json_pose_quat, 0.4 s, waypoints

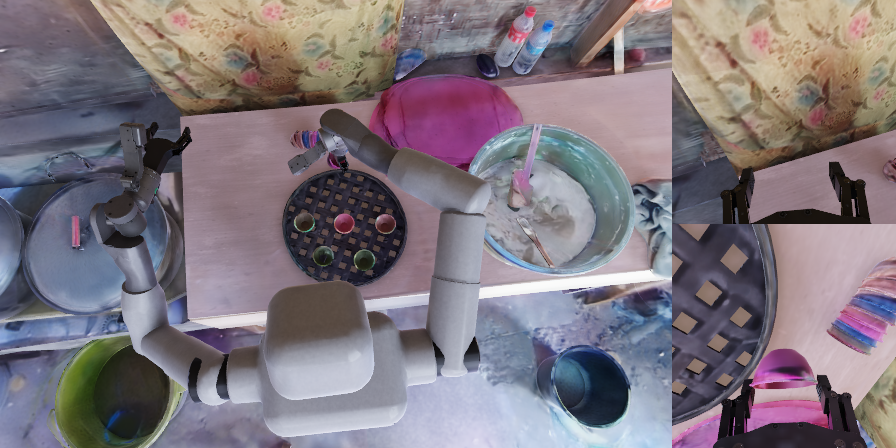R 557 -69 87, 25 -1 -97, 90 38 22, 59. L 570 332 300, 94 -24 -25, -25 -97 -3, 72. Camera 33 -23 1135, 29 -2 -96, -10 -99 -1
{"right": {"position": [0.557, -0.069, 0.087], "rotation": [0.108, 0.555, 0.823, 0.064], "gripper": 0.059}, "left": {"position": [0.570, 0.332, 0.300], "rotation": [0.068, 0.784, -0.109, 0.608], "gripper": 0.072}}

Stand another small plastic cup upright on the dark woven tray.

{"right": {"position": [0.509, -0.043, 0.084], "rotation": [0.208, 0.477, 0.853, -0.035], "gripper": 0.054}}
